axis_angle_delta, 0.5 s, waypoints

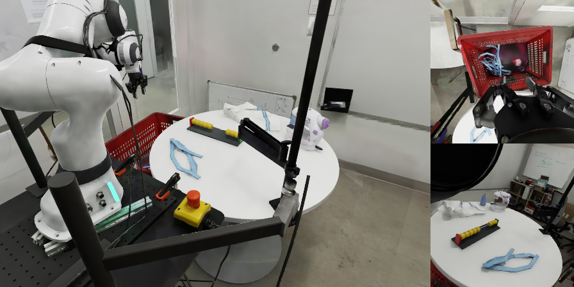R 621 489 169, 11 9 -99, 99 -1 11, 56. Camera -259 -560 687, 71 45 -54, 53 -85 0

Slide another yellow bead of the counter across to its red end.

position: 0.6 -3.3 -0.1; rotation: -0.85 0.52 0.10 0.6; gripper: 5.6
